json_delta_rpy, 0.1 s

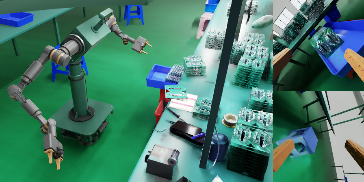R 512 -984 9, 60 -77 -22, -14 -37 92, 72. L 508 471 38, 95 -21 -24, -32 -67 -67, 72. Base. Camera 1267 -1713 1099, -31 77 -55, 93 37 0

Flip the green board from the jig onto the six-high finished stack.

{"base": {"forward": 4.6, "left": -1.3, "turn_left": 0.0}}
